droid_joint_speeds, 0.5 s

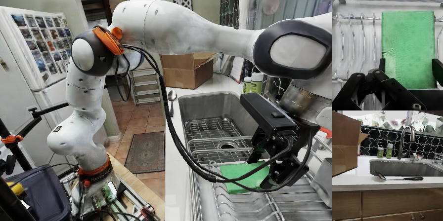R joints -54 26 -16 -79 0 85 -23, 214 -556 371, -24 28 -93, 74 67 1, 69. Camera -119 -630 707, 60 67 -44, 70 -70 -12

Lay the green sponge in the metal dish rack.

[0.00, 0.04, 0.00, -0.13, 0.02, 0.16, 0.01, 0.59]
